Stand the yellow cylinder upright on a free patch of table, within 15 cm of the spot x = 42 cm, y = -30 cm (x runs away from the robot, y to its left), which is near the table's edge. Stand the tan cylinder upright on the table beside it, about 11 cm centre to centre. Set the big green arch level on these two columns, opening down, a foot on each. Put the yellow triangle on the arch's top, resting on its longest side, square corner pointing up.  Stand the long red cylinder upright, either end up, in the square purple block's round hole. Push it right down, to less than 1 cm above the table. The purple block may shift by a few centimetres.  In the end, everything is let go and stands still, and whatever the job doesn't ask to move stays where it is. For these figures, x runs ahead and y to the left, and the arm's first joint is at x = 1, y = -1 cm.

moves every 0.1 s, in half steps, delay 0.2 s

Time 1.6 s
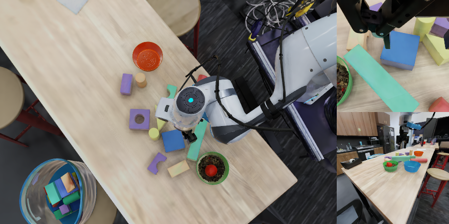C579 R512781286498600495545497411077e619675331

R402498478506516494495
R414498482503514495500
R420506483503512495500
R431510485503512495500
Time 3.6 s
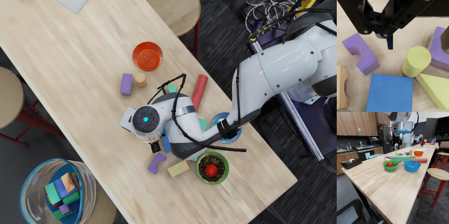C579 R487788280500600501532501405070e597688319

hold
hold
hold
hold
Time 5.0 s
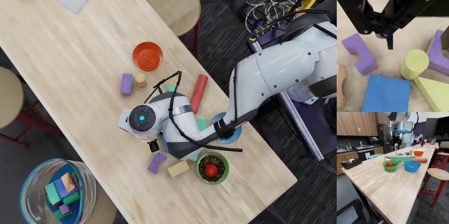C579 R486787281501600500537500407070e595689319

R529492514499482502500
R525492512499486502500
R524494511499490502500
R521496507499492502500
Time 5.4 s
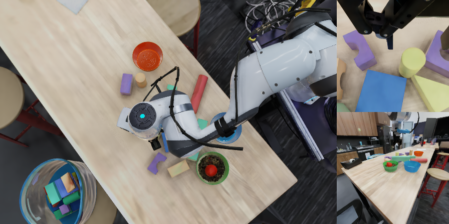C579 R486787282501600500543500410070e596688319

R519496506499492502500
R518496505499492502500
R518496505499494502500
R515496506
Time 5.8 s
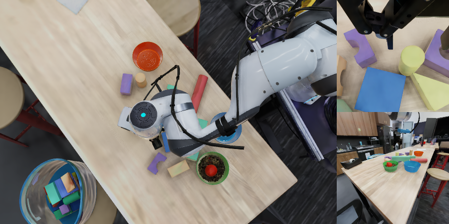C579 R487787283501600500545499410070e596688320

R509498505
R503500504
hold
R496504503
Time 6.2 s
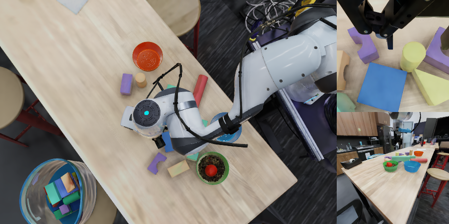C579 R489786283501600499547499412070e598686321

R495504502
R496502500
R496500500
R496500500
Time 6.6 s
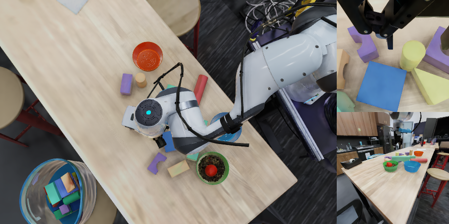C579 R490786283501600499547499412070e599686321

R496500498
R496500498
R496500498
R496516498
R496530498
R496532498
R498540499
R498540499
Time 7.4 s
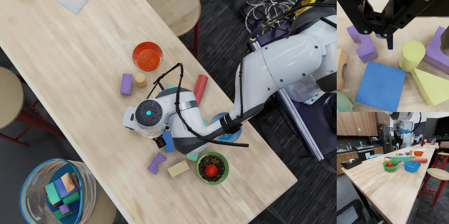C579 R489787283500600500547499412070e599686321

R498536499
R499532497
R501524498
R501522498
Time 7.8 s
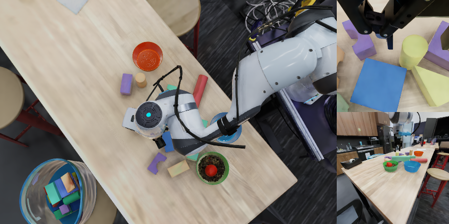C579 R489792283500600500547500412070e597687320

R501524498
R501526498
R501522498
R501518498
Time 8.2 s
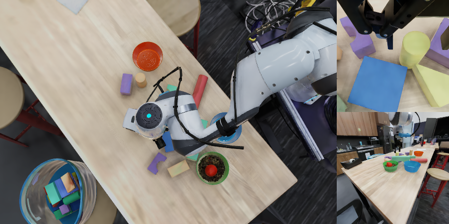C579 R489794283500600500547500412070e596688320

R501512498
R501510498
R501508498
R501508498
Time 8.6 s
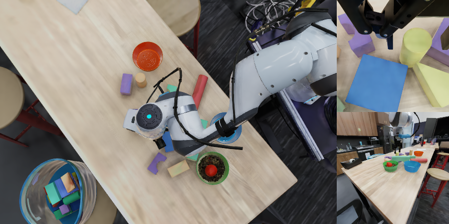C579 R489796283500600500547500412070e596688320

R501508498
R499506497
R499504497
R499502497500500500460
R499500497500500500460
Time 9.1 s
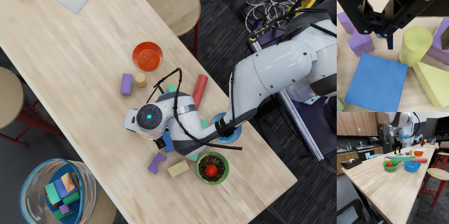C579 R489797283500600500547500412070e596688320

R499500497500500500460
R499500497500500500460
R499500497500500500460
R500500500500500500463
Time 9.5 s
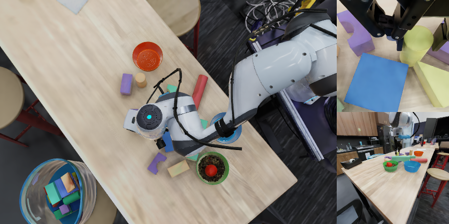C579 R489797283500600500547500412046e595689320

R500500500500500500463
R500500500500500500463
R491482495
R484466491
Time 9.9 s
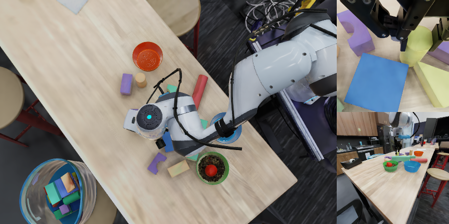C579 R489797283500600500547500412037e596689320

R484430491
R490400492
R503378520
R512368545
R519390577
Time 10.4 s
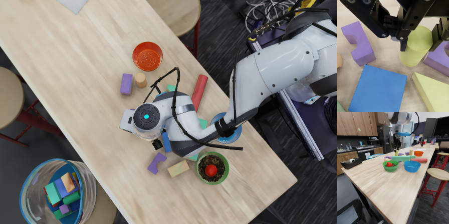C579 R486792282499600500548500412037e596688320

R524416598
R526442606
R528468582503496495490
R533478580503496495490
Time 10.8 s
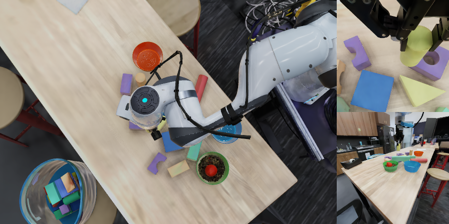C579 R486774290498600499546499411037e601684324

R536478584502496496490
R536474595502494496490
R534476578502494496490
R537472582502494496490
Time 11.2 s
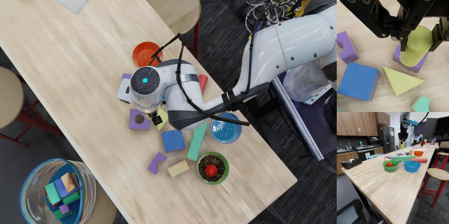C579 R487772299499600499545499411037e603682327

R539472583502496496490
R539470595502496496490
R537476578502496496490
R538474580502494496490
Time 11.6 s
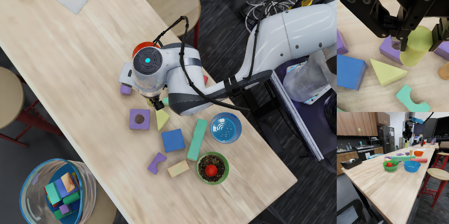C579 R488768312499600499545499411037e607680331

R539474583502494496490
R540472593503494495490
R535476577505494496490
R536476579504494497490
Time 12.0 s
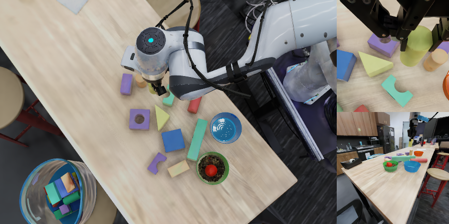C579 R490766323499600498545499411037e610678334

R538476585504494497490
R539474595505494496490
R537478578503494495490
R536476579503494495490
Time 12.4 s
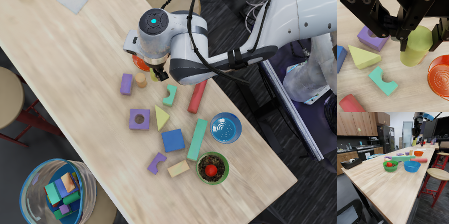C579 R492763334498600499545500411037e612677337

R537474582502494496490
R537472594502494496490
R535476574502496496490
R537478578502496496490
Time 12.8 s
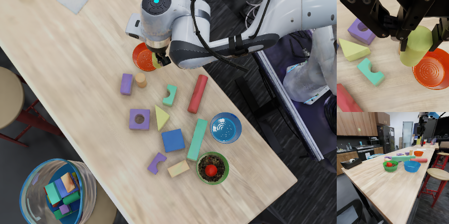C579 R493760346499600499545500411037e614676339

R536478579503494495490
R537478591503494495490
R533482573503494495490
R531494576502494496490
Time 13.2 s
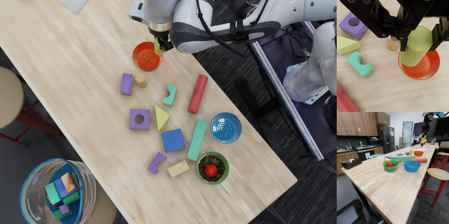C579 R495758357498600499545500411037e615676341

R530508578502494496490
R532518586503494495490
R528546577502496496490
R522568564
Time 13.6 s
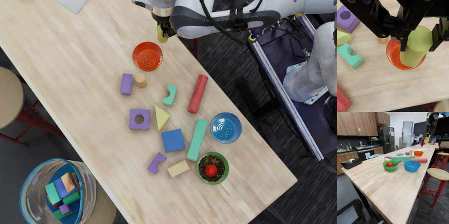C579 R498758368499600499545500411037e616676343

R514588549
R510598531
R506602517
R504602509
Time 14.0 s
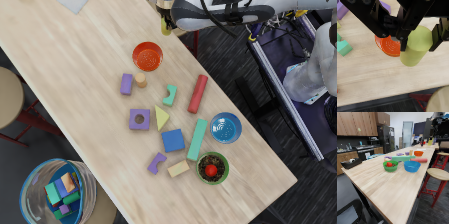C579 R501767377500600500545500411037e615676344

R504570505
R506564506
R504558505
R504556505
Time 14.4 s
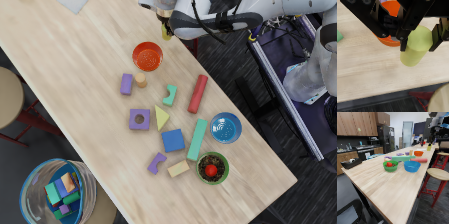C579 R501781378501600501545500411037e610678344

R506546506
R506542506
R504534505
R504530505
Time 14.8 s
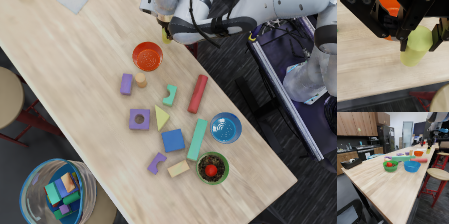C579 R501788378501600501545500411037e608679343

R504524505
R503522504
R503522504
R503516504
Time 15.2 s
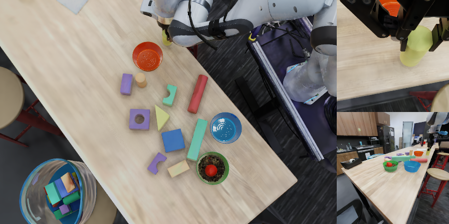C579 R501793378501600501545500411037e606680343

R504518502
R504518502
R504516502
R504510502
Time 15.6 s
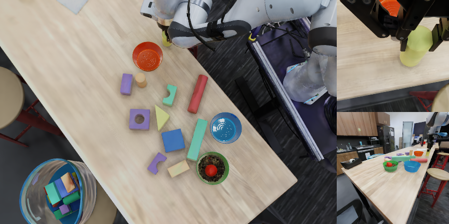C579 R501795379501600501545500411037e604680343

R504506502
R504502502
R504502502
R504502502
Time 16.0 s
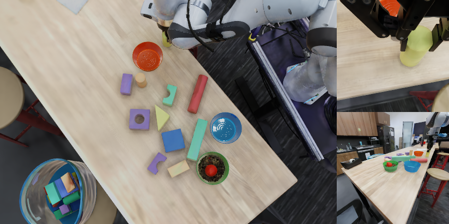C579 R501797379501600501545500411037e604681343

R504502502
R504500502
hold
hold
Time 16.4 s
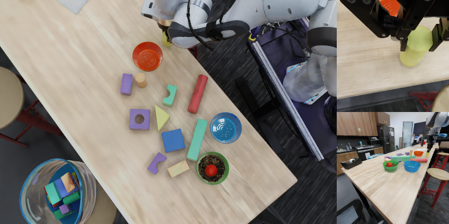C579 R501797379500600500546500411037e604681343

hold
hold
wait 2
R501498498500500500531
R501498498500500500531
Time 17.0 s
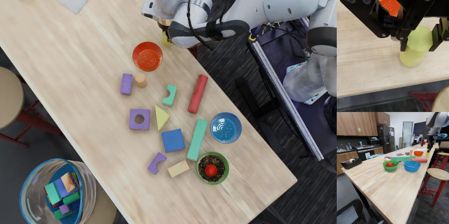C579 R501797379500600500547500412037e604681343

R501498498500500500532
R501498498500500500524
R501496498500500500514
R501496498500500500505
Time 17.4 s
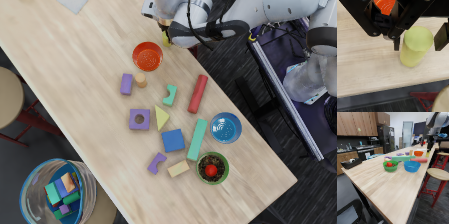C579 R501797379500600500547500412054e604681343

R501482498
R502468496
R499442490
R496422482
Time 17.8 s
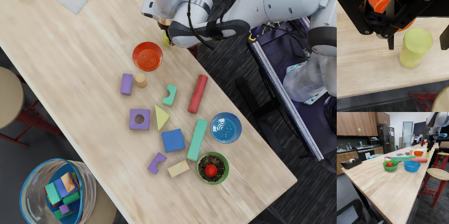C579 R501796379499600500547500412068e605680343

R483424461
R469436444503500495500
R463454439506502494500
R457472433507502492500
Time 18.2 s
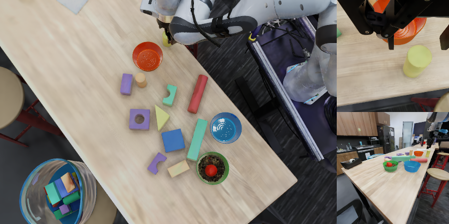C579 R499787375497600497548499412068e608678343

R454482434508504490500
R451488439508504490500
R447494439509504491500
R443498439509504491500
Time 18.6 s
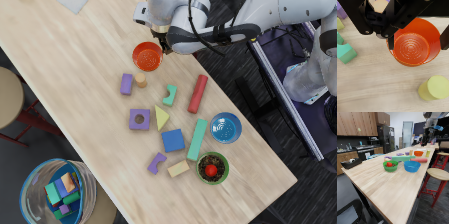C579 R495782364497600496548498412068e609678341

R442500440509504491500
R441502438508504493500
R440504439508504493500
R444506444507504492500
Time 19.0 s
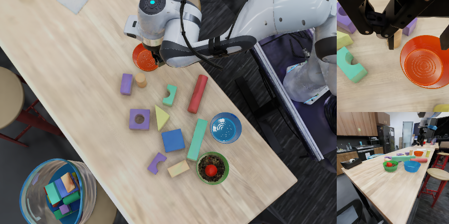C579 R487779351497600497548499412068e605680338

R455508461507504492500
R460514469507504492500
R463518475507504492500
R468520475506504494500
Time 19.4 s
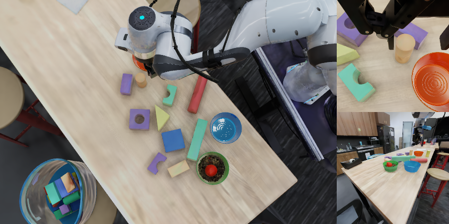C579 R481779341497600498549499413068e600683335

R470520476506504494500
R472518480504504493500
R477514487504506493500
R481518494503506495500
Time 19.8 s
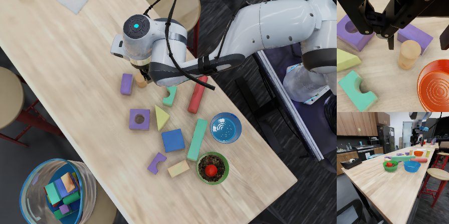C579 R479781337498600498549500413068e597685334

R484520496503506495500
R486524497503504495500
R484526496503504495500
R484522496502504496500
